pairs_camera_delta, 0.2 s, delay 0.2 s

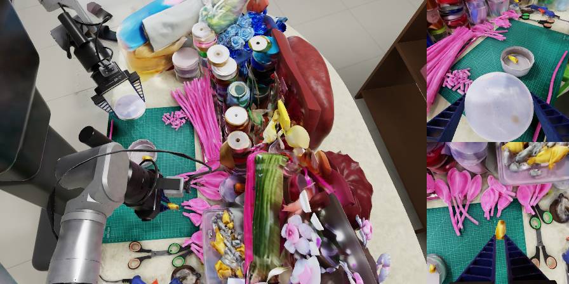R -121 167 782, 42 41 81, -1 89 -45, 15. L -267 -109 945, 55 82 15, -78 57 -26, 97. Camera 886, -2 -44 -90

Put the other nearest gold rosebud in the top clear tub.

R: position x=-26 y=-34 z=+22 rotation rx=+0.1 ry=-2.5 rz=-0.8 grip=-7 | L: position x=+0 y=+0 z=+0 rotation rx=+0.0 ry=+0.1 rz=+0.0 grip=-40
